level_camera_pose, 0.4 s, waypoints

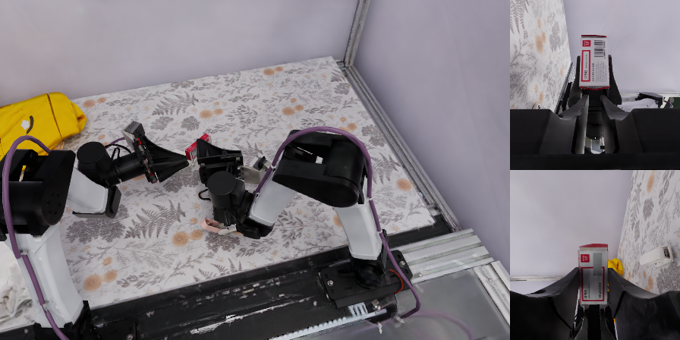R -123 649 530, -15 1 99, 1 100 -1, 37. L -173 650 496, 89 0 45, 0 -100 1, 16. Camera 795, 0 81 58, 100 0 0
R469662383485501599501600499037 L457663374589500545500400501016

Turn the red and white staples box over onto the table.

R469662383485501599501600499033 L456663375589501545500400502041
